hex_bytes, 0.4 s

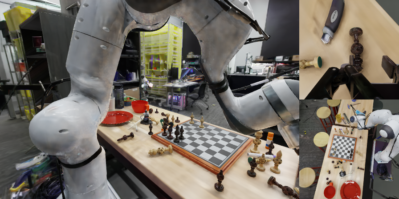R 421 313 205, 14 71 -69, -98 -1 -20, 50. Camera 391, 0 24 97, 100 0 0

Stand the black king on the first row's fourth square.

80580280880080080065A
